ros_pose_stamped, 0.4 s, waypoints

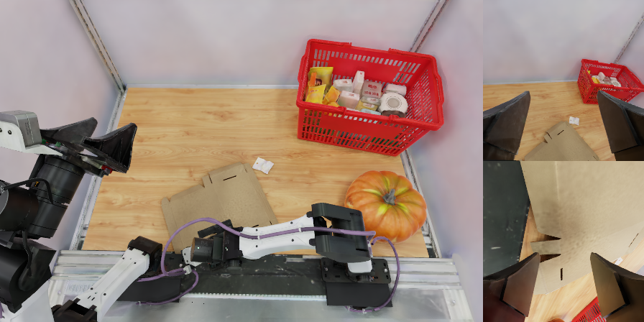R 84 81 45, 39 27 -88, 82 34 46, 70. L 135 261 550, 95 -27 18, -31 -92 26, 90. Camera -164 17 952, 50 3 -87, 3 -100 -2
right_pose: {position: {x: 0.0836, y: 0.0806, z: 0.0452}, orientation: {x: 0.528, y: 0.814, z: 0.225, w: 0.092}}
right_gripper: {position: 0.0703}
left_pose: {position: {x: 0.1350, y: 0.2607, z: 0.5496}, orientation: {x: 0.641, y: -0.003, z: 0.740, w: 0.204}}
left_gripper: {position: 0.0902}

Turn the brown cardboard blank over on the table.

right_pose: {position: {x: 0.0840, y: 0.0831, z: 0.0389}, orientation: {x: 0.537, y: 0.823, z: 0.175, w: 0.058}}
right_gripper: {position: 0.0882}
left_pose: {position: {x: 0.1349, y: 0.2607, z: 0.5498}, orientation: {x: 0.640, y: -0.003, z: 0.741, w: 0.204}}
